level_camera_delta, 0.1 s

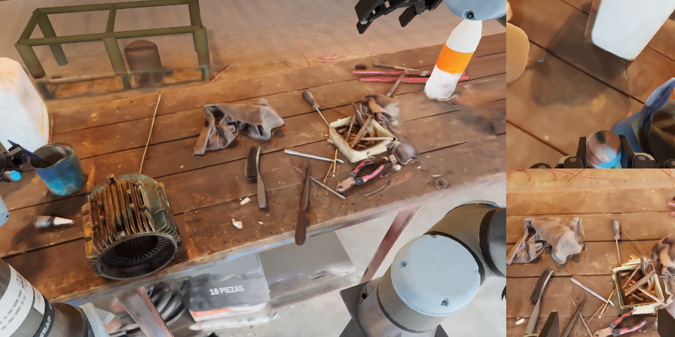R 237 268 603, -16 86 49, 95 0 30, 88. L -586 591 522, -25 81 52, 69 -23 69, 32. Camera 715, 0 74 67, 100 0 0

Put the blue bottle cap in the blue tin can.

L515483512490499501469
